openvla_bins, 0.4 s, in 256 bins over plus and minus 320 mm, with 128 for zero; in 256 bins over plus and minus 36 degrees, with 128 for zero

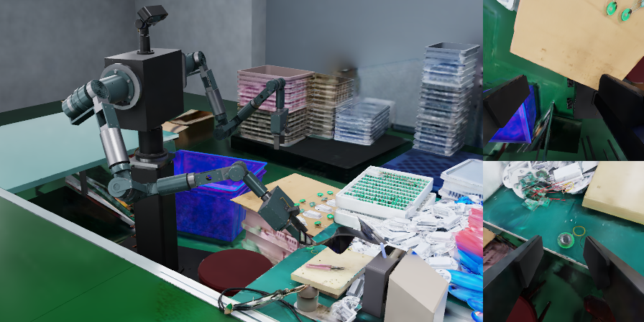R 188 228 1585, 69 72 6, -27 33 -90, 46. L 176 -80 2348, 1 95 32, -33 31 -89, 80. Camera 801, 0 -94 -34

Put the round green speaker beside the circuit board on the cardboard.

135 135 126 128 128 128 148 128 128 128 128 128 128 255
